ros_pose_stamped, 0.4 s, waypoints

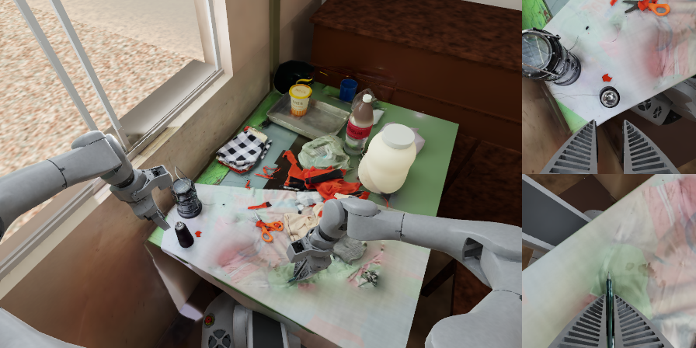R 385 -109 21, -9 28 -96, 95 31 0, 7. L 523 298 175, 6 -13 -99, -87 -50 1, 34. Camera -5 10 1025, 63 -2 -78, -6 -100 -2
right_pose: {position: {x: 0.3851, y: -0.1094, z: 0.0205}, orientation: {x: -0.580, y: -0.801, z: -0.087, w: 0.121}}
right_gripper: {position: 0.0066}
left_pose: {position: {x: 0.5231, y: 0.2977, z: 0.1753}, orientation: {x: 0.864, y: -0.499, z: 0.060, w: 0.042}}
left_gripper: {position: 0.0341}

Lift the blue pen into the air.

right_pose: {position: {x: 0.3860, y: -0.1104, z: 0.0539}, orientation: {x: -0.581, y: -0.800, z: -0.086, w: 0.121}}
right_gripper: {position: 0.0038}
left_pose: {position: {x: 0.5232, y: 0.2975, z: 0.1753}, orientation: {x: 0.863, y: -0.499, z: 0.061, w: 0.043}}
left_gripper: {position: 0.0358}
